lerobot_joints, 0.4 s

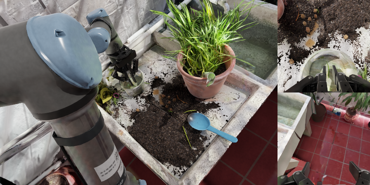R joints -72 -53 -112 -78 81 16, 368 -371 413, 47 -2 -88, -1 -100 2, 88. L joints -58 -111 -103 -72 81 -211, 518 422 63, -14 -28 -95, -90 44 0, 18. Camera 80 -2 753, 45 42 -79, 44 -87 -22
{"right_j1.pos": -71.7, "right_j2.pos": -52.5, "right_j3.pos": -112.3, "right_j4.pos": -78.4, "right_j5.pos": 80.5, "right_j6.pos": 15.6, "right_grip.pos": 100, "left_j1.pos": -57.9, "left_j2.pos": -111.0, "left_j3.pos": -103.0, "left_j4.pos": -71.9, "left_j5.pos": 80.5, "left_j6.pos": -211.0, "left_grip.pos": 20}

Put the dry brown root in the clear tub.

{"right_j1.pos": -71.7, "right_j2.pos": -52.5, "right_j3.pos": -112.3, "right_j4.pos": -78.4, "right_j5.pos": 80.5, "right_j6.pos": 15.6, "right_grip.pos": 100, "left_j1.pos": -58.4, "left_j2.pos": -106.2, "left_j3.pos": -105.9, "left_j4.pos": -77.4, "left_j5.pos": 67.7, "left_j6.pos": -222.9, "left_grip.pos": 21}
